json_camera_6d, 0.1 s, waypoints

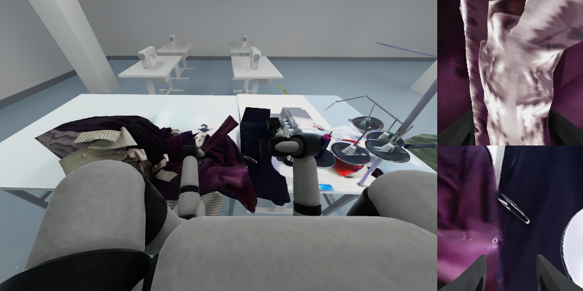R 201 6 605, -6 2 100, 100 -4 6, 37. L -144 92 793, -13 26 96, 99 -6 15, 54. Base. Camera 706, 0 -71 -70
{"right": {"position": [0.201, 0.006, 0.605], "rotation": [-0.042, -0.999, 0.016, 0.997, -0.041, 0.059], "gripper": 0.037}, "left": {"position": [-0.144, 0.092, 0.793], "rotation": [-0.100, -0.964, 0.246, 0.987, -0.064, 0.151], "gripper": 0.054}, "base": [0.000, 0.000, 0.000]}

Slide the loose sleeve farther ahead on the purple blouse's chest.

{"right": {"position": [0.201, 0.006, 0.605], "rotation": [-0.043, -0.999, 0.012, 0.997, -0.043, 0.060], "gripper": 0.037}, "left": {"position": [-0.142, 0.097, 0.797], "rotation": [-0.100, -0.966, 0.238, 0.987, -0.065, 0.150], "gripper": 0.013}, "base": [-0.001, 0.000, 0.000]}
